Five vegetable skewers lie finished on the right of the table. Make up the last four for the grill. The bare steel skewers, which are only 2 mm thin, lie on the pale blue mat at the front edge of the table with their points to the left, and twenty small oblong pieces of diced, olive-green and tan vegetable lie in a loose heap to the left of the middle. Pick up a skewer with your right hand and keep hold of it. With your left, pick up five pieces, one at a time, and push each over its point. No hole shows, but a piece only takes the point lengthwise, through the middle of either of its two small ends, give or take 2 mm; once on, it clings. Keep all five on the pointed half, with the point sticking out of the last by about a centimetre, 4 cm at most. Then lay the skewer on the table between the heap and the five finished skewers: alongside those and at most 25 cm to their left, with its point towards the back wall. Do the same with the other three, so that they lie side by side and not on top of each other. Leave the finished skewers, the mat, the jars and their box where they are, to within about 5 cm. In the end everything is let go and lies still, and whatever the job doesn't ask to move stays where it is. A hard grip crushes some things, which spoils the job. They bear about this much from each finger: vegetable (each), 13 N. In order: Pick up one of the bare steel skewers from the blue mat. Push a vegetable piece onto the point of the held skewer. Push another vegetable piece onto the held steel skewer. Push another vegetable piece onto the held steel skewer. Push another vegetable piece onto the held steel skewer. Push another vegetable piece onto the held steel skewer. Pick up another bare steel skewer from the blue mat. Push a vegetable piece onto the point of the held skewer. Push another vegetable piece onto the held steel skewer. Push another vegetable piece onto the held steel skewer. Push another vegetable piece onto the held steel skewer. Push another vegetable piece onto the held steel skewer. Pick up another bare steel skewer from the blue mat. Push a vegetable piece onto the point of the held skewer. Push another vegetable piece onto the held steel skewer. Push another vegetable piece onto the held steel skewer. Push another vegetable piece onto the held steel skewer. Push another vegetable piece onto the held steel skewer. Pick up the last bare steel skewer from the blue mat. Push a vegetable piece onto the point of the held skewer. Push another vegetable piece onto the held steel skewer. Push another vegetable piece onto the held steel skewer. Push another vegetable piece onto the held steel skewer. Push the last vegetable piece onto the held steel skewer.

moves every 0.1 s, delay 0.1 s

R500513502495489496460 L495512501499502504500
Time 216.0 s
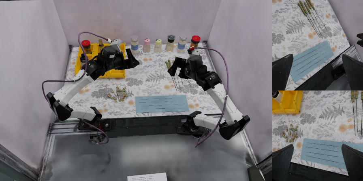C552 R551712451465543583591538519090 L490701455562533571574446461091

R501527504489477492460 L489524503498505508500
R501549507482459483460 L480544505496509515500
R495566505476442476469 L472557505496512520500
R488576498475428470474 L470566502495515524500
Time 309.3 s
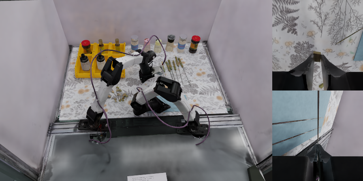C552 R549778435574543552535410525001 L509777484525597501505500400013

L498500491500565502500
L498501487499562502500
L502502482498547502500
L508502478498534501500
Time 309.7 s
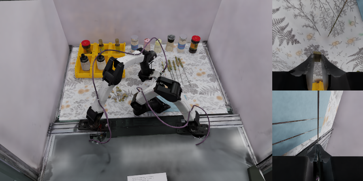C552 R549778435574543552535410525001 L510776484521597488447501415013

L507502481498520501500
L504502486498511501500
L499502493498505501500
L497502496498502501500
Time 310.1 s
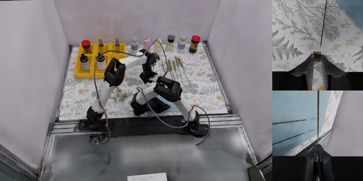C552 R549778435574543552535410525001 L513776479518597485429502429013

L496502496
L496502497
L496502497
L496502497
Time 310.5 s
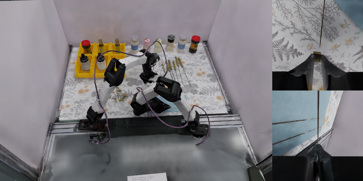C552 R549778435574543552535410525001 L513776479517597484428501430013

L497501498
L497502499
L498502499
L498501500
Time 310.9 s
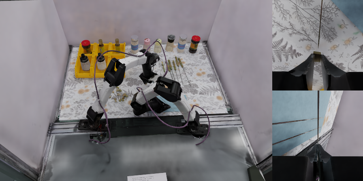C552 R549778435574543552535410525001 L513776478517597483428500430013

L498502500
L498501500
L498501500
L498501500
L498501500
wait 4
L502500497500501500500
L504500495500502500500
L507500492500503500500
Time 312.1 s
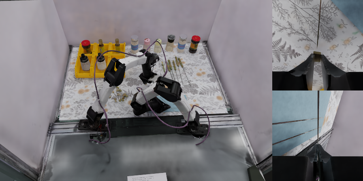C552 R549778435574543552535410525001 L513776478517597482428500430013

L511499489500504500500
L515499484500506500500
L518499480500507500500
L520499478500508500500
L519499479500508499500
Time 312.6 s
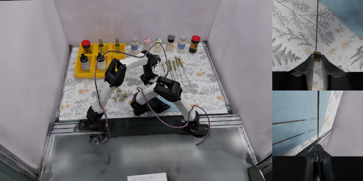C552 R549778435574543552535410525001 L515777475516597481426499433013

L514499485500506499500
L510499491500504499500
L508499493
L508499494
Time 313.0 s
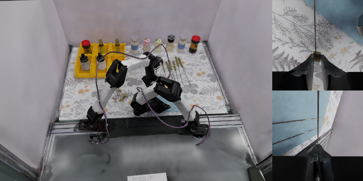C552 R549778435574543552535410525001 L517777472515597481424499436013

L508499494
L507499494
L507499495
L505499497
L503499499
L502499501
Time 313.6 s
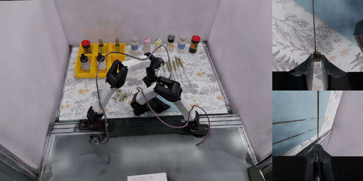C552 R549778435574543552535410525001 L519777470515597480422499437013

L501499502
L501499502
L501499502
L501499502
L501499502
L501499502
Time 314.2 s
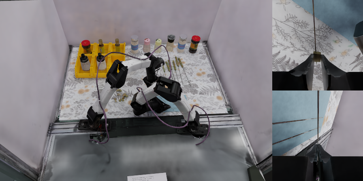C552 R549778435574543552535410525001 L519777470515597480422499437013

hold
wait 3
L503499497501501500500
L506499493501502500500
L509500489501504500500
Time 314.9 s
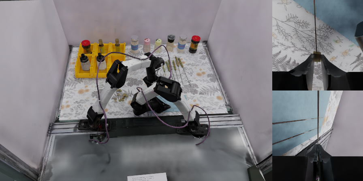C552 R549778435574543552535410525001 L519777470515597480422499437013

L511500486501505500500
L512500486501504500500
L512500487
L511500489
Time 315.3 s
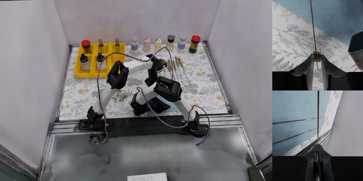C552 R549778435574543552535410525001 L522777466514597479419499441013

L509500491
L506499495501499500516
L503499498501498500516
L502499501501498500513
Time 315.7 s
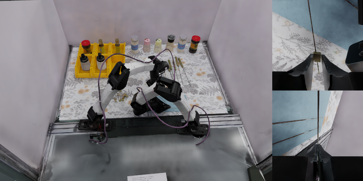C552 R549778435574543552535410525001 L525777463514597479418499443022

hold
hold
hold
hold
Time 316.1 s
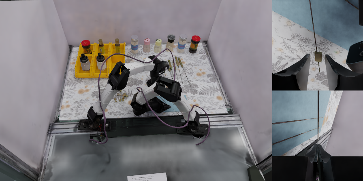C552 R549778435574543552535410525001 L525776463514597479418500443028

L498501503500498501500
L496501505500497501500
L492501511500496501500
L488500515501495500500
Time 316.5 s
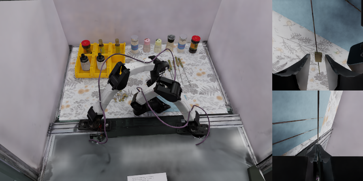C552 R549778435574543552535410525001 L525776463514597479419499442028

L480493526501493500500
L472485536501491500500
L457481536500486501500
L448478532500482500500
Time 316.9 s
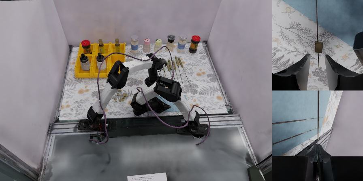C552 R549778435574543552535410525001 L522776468515597480422499438028

L437487511500477501500
L430491492500472500500
L432494483503469498500
L437497486505467496500
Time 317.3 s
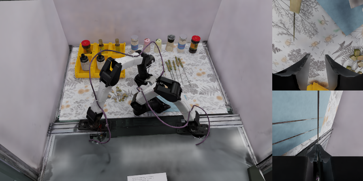C552 R549778435574543552535410525001 L501775472515597480439493421028

L440502491506466495500
L438507492506465496500
L443509492505467497500
L447508493505470497500
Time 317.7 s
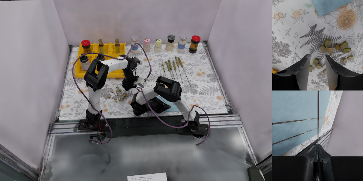C552 R549778435574543552535410525001 L481777465521597487468494405028

L463510498505478498500
L474515500505484499500
L487512502504491499500
L493508503504495499500
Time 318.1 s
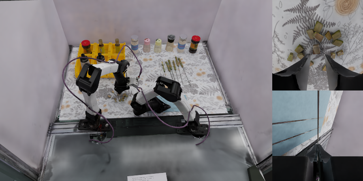C552 R549778435574543552535410525001 L470780462525597493489496401028

L495501505504497499500
L495500504504498500500
L493500502503498500500
L493500501503498500500
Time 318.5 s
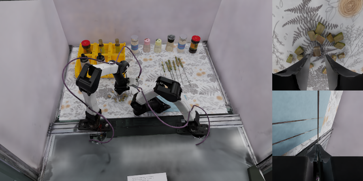C552 R549778435574543552535410525001 L470781463525597495491497400028

L494500501
L496499501
hold
hold
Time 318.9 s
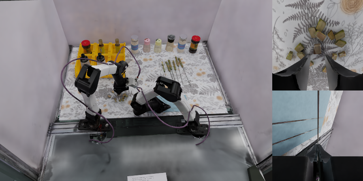C552 R549778435574543552535410525001 L468781463526597498492500400028

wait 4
L501503501
L501505502
L502508504501500499500
L502509503
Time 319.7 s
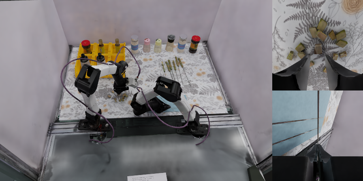C552 R549778435574543552535410525001 L468781463526597499493501400028

L502511503
L502511502
L502511501
L501513500
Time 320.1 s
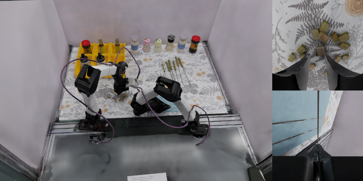C552 R549778435574543552535410525001 L469782464527596501493503400028

L501514500
L501513500
L499512498
L498511496497500502500
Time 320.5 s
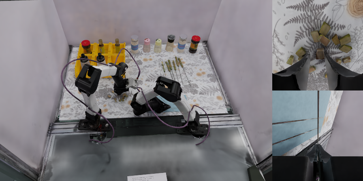C552 R549778435574543552535410525001 L469785464527596501493503400028

L498509495497500502500
L499507497497500501500
L500506497497500501500
L500506497497500501500
L499507497497500501500
L500506497497500501500
L500506498
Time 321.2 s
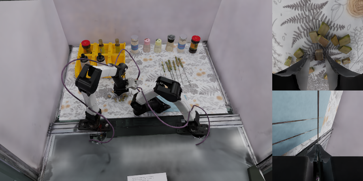C552 R549778435574543552535410525001 L468786463526597500493502400028

L500503498
hold
hold
hold
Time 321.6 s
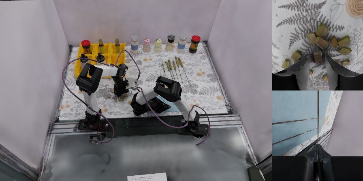C552 R549778435574543552535410525001 L468787463525597498493500400028

L501499500500500500495
L501499500500500500495
L501499500500500500494
L501499500500501500494
L501499500500501500495
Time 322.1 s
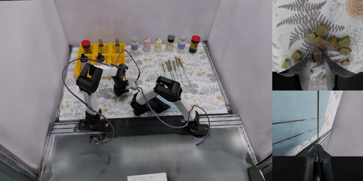C552 R549778435574543552535410525001 L468787463525597498493500400023

L501499500500501500494
L501499500500501500494
L501499500500501500494
hold
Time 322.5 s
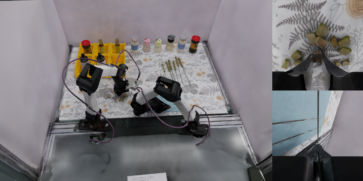C552 R549778435574543552535410525001 L468787463525597498493500400016

hold
hold
L501499500500501500507
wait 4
L501499502
L501499502
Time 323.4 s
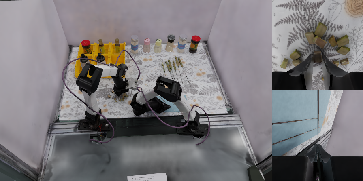C552 R549778435574543552535410525001 L468787462525597497493499400016

L501500502
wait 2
L504486503501501499500
L508472504501503500500
L529471514500513500500
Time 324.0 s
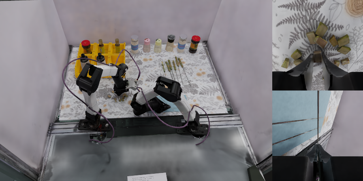C552 R549778435574543552535410525001 L468787463525597497493499400016

L548477519500522501500
L561489522498530503500
L564498520497533504500
L561497521497534504500
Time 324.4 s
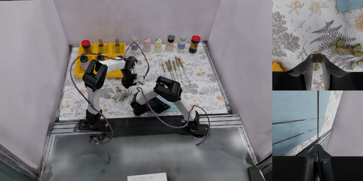C552 R549778435574543552535410525001 L482778472526597497476503403016

L559493522498534504500
L550493514498531504500
L539496504497527504500
L522500489496520505500
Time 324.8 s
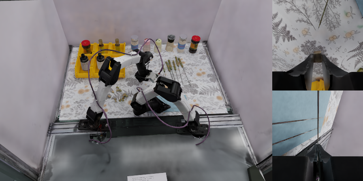C552 R549778435574543552535410525001 L505776483523597491446505416016

L512500481495515505500
L503501482496509504500
L499500487497505503500
L497501493498502502500
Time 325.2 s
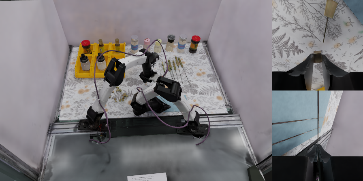C552 R549778435574543552535410525001 L513776481518597486431502428016

L497501495
L497501496
L497501496
L496501497
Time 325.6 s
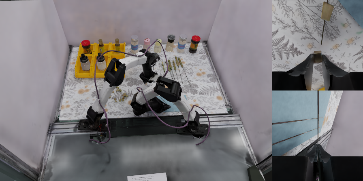C552 R549778435574543552535410525001 L513776480517597485430501429016

L497501497
L498501498
L498501498
L499501498
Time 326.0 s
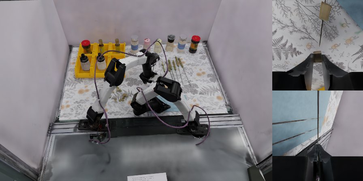C552 R549778435574543552535410525001 L513776479517597484430500429016

L499501499
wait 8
L502499497
L505500494500501500500
L508499491500503500500
L510499489500504500500
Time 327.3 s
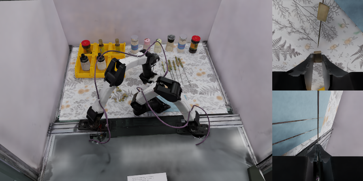C552 R549778435574543552535410525001 L513777479516597484430500429016

L514499485500505500500
L515499483500505500500
L516498482500506500500
L516499482500506500500
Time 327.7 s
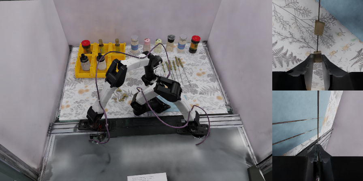C552 R549778435574543552535410525001 L516777475515597483427499432016

L511499488500504500500
L508498492
L505498497
L504498500
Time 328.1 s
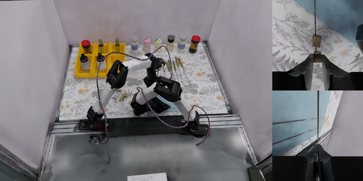C552 R549778435574543552535410525001 L519777470514597482423499436016

L503498501
L503498501
L503498501
L504498501
L504499501
L503499501
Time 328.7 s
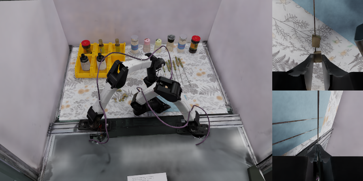C552 R549778435574543552535410525001 L519777470513597481423498436016

L503499501
L502499501
L502499502
L502500502
L502500501
hold
L505500497501501499500
L508500492500503499500
L512500486500504499500
L515500483500505499500
